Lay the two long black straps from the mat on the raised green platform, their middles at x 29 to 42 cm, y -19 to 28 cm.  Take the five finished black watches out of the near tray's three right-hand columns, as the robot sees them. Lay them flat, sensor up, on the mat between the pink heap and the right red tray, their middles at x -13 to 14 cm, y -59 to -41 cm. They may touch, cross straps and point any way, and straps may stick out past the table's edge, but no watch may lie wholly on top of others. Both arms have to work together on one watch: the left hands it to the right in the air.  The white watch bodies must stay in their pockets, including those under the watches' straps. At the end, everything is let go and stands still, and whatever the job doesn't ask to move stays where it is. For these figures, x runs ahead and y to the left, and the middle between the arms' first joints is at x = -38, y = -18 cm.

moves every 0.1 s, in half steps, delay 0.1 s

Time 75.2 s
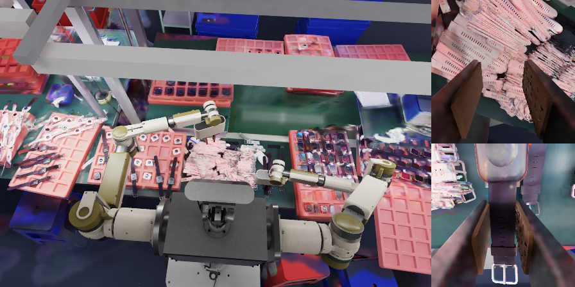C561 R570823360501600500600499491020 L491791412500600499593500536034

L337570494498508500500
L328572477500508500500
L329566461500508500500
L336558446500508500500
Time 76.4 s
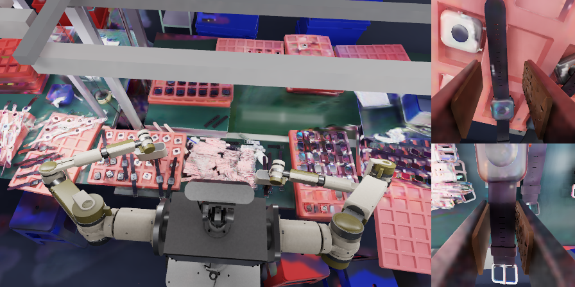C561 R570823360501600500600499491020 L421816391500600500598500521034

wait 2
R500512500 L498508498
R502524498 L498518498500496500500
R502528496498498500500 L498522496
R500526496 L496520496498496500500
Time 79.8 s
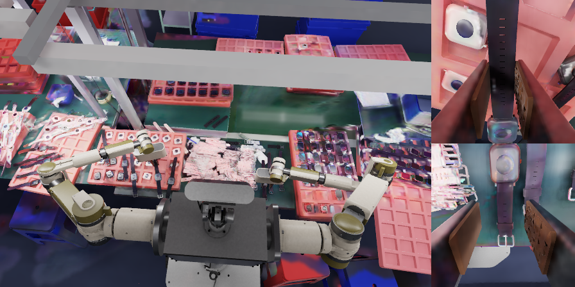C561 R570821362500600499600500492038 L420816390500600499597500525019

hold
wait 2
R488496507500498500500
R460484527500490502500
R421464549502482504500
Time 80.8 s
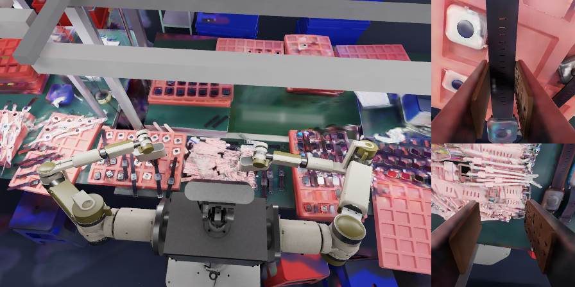C561 R541805376498600500599502516038 L420816390500600499597500525019

R373414522502468498500
R400430508502474498500
R440456504502484498500
R476482501
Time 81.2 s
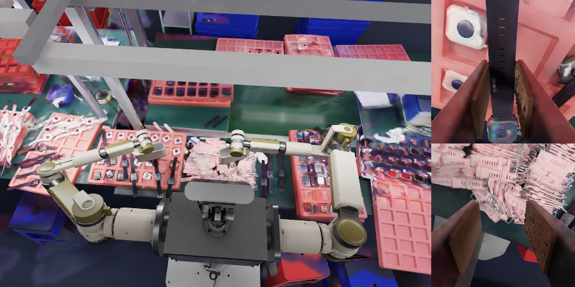C561 R520791379500600500594500535038 L420816390500600499597500525019

R494496498
hold
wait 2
L508500505
L529498520
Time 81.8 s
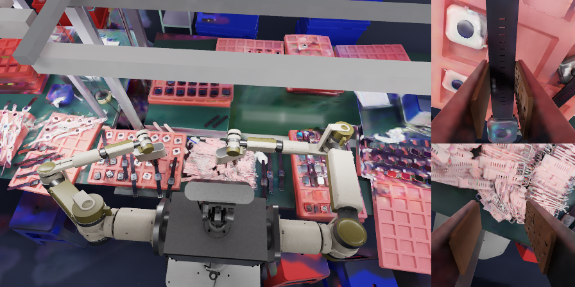C561 R520791379500600500594500535038 L420816390500600499597500525019

L558496536500496498500
L591490550502494498500
L618484559502494498500
L642478559500494496500
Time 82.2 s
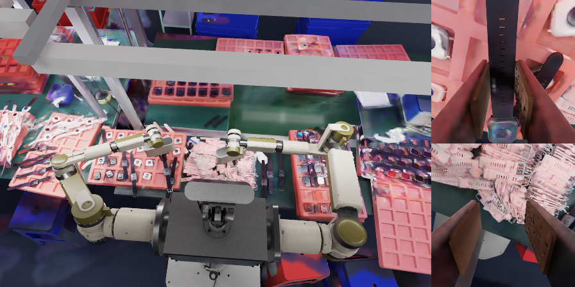C561 R520791379500600500594500535038 L437814401501600500596499529019

L660470554500494496500
L669462542502494498500
L676454527502494498500
L673450511500494498500
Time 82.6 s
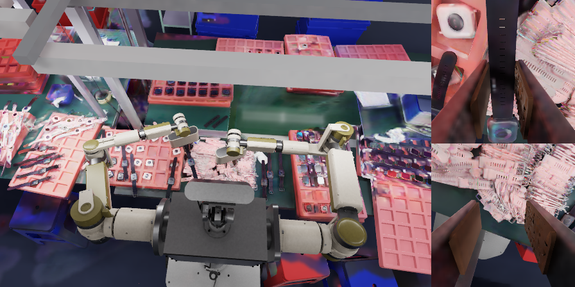C561 R520791379500600500594500535038 L471807410503600500593497536019

L662450498500494500500
L647454487502496500500
L623460482502498500500
L589470482500498500500
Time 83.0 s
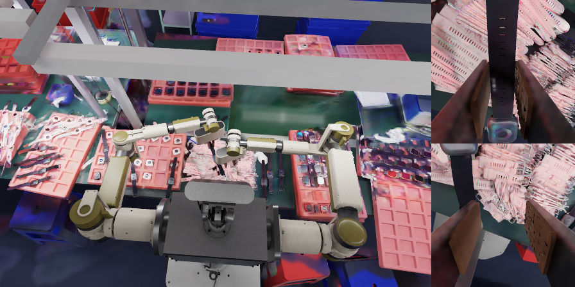C561 R520791379500600500594500535038 L501797409503600501592497540019

L553482487
L520494495
L504498498
hold
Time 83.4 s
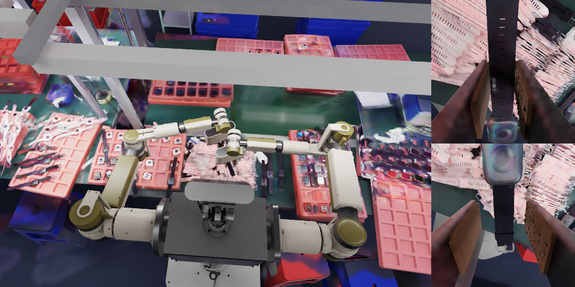C561 R520791379500600500594500535038 L508795407503600500592497540019

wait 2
L500488502
L500476502
L500484502
L500482502
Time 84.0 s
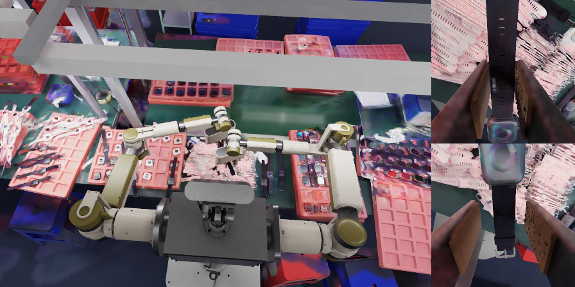C561 R520791379500600500594500535038 L508792407503600501592497540019

L500476502500502500500
L500484502
L500494500
hold
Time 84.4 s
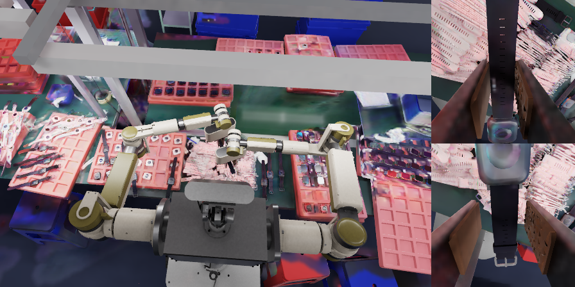C561 R520791379500600500594500535038 L508789408503600501592497540019

hold
hold
R500500500500500500495
R500500502500500500495
R500500500500500500490
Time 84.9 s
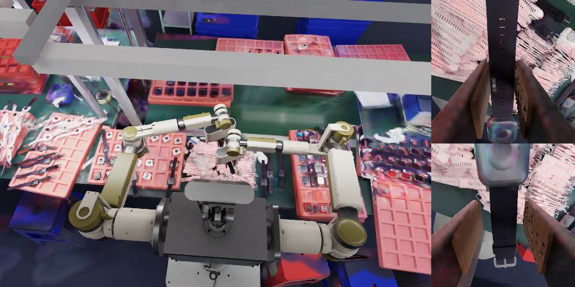C561 R520791379500600500594500535035 L508789407503600500592497539019

R500500500500500500490
R500500500500500500490
R500500500500500500490
R500500500500500500490
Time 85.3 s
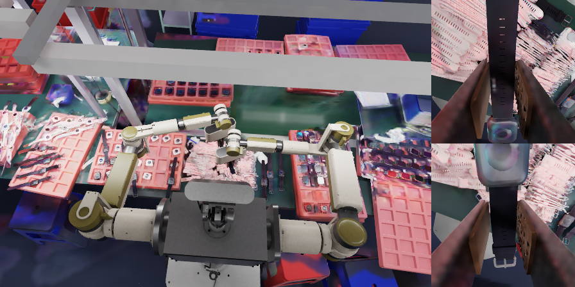C561 R520791379500600500594500535020 L508789407503600500592497539019

R500500500500500500490
R500500500500500500495
R500500500500500500495
R500500500500500500495
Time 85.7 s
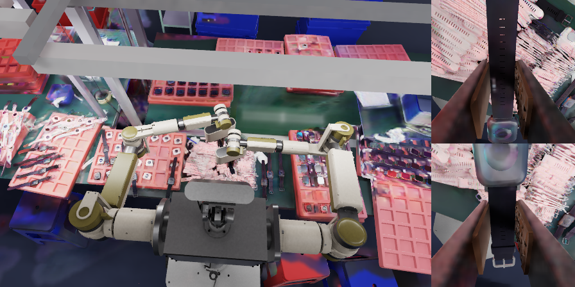C561 R520791379500600500594500535020 L508789407503600500592497539019

R500502500500500500505
hold
hold
L500500500500500500515
L500500500500500500515
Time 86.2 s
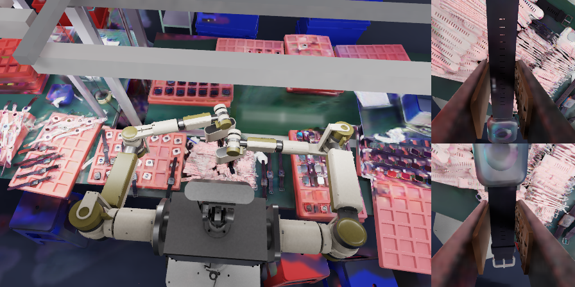C561 R520791379500600500594500535020 L508789407503600500592497539028

L500500500500500500506
hold
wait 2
L500490500
L500478500
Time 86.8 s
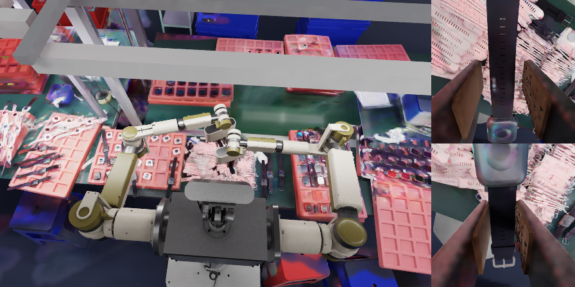C561 R520790379500600501594500535020 L508788407503600500592497539033

L500472502
L500472502
L500484500
L500496500
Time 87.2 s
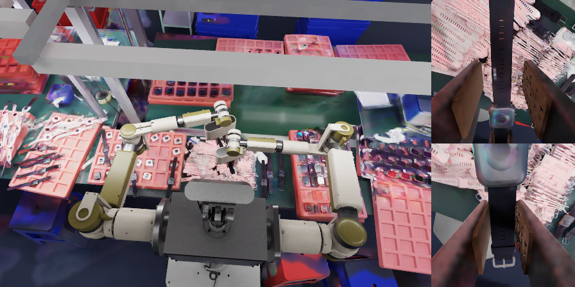C561 R520791379500600500594500535020 L508783408503600501592497539033

hold
hold
R508504502500502502500
R528516506500506502500
R557534512498512502500
